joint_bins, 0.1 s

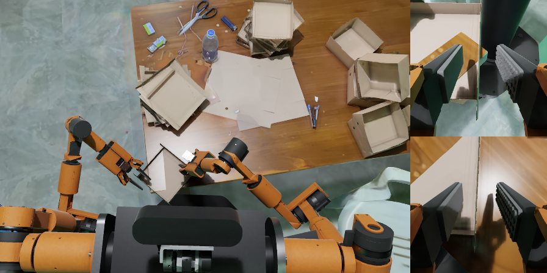R joints 123 -93 -136 -97 25 94 -1, 317 39 48, 25 36 -90, 82 -57 -1, 35. L joints -90 -93 101 -112 -48 124 91, 237 187 51, -41 -59 -70, -81 58 -1, 35. Camera 17 -21 1337, 30 -1 -96, 3 -100 1

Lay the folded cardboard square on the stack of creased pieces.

128 127 128 129 126 130 130 127 128 128 129 127 129 128 129 128
